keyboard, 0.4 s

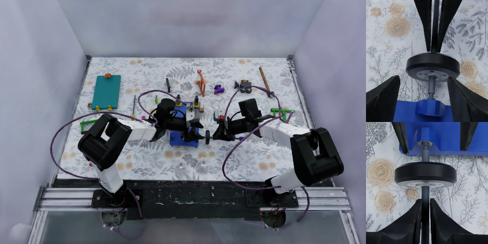R 129 872 438, -86 51 4, 6 1 100, 8. L 70 850 450, 96 28 1, 1 -1 -100, 48. Camera 937, -1 86 50, 100 1 0

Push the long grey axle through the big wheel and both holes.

R> x8 L> a50 f3 w2 e1 j3 x1
